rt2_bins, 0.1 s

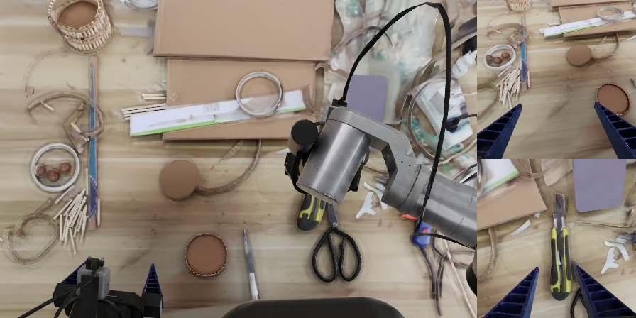R 382 -129 61, 19 -5 -98, -28 -96 -1, 56. L 237 216 104, 79 -13 -60, -15 -99 2, 103. Camera 133 25 1136, 26 -1 -97, -4 -100 0

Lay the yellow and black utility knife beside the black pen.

0 128 127 125 128 128 128 118 128 128 128 128 128 128 0
